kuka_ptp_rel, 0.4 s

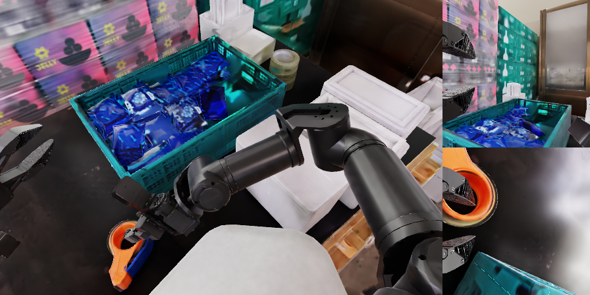R joints 105 -143 -83 -106 -102 23 -44, 499 -1 57, 56 33 -76, 51 -86 0, 47. L joints -100 45 -116 -70 -4 -39 24, 620 57 361, 42 -91 0, 0 0 -100, 42. Camera 105 -3 804, 48 -37 -79, -61 -79 0

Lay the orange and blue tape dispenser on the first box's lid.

R: PTP_REL {A1 0.51, A2 -1.65, A3 0.66, A4 2.92, A5 1.20, A6 -0.78, A7 1.70}
R: GRIP(2.7)
L: GRIP(42.3)
